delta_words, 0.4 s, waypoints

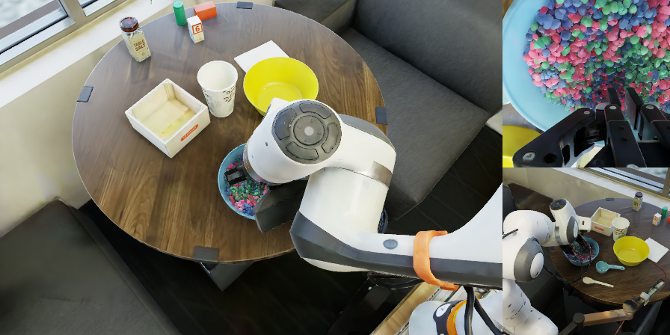R 4 604 304, -15 93 33, -91 0 -43, 13. Camera 666, 0 89 46, 100 0 0

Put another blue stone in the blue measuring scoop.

R left 3 down 15 away 1 tipaway 0 open 1
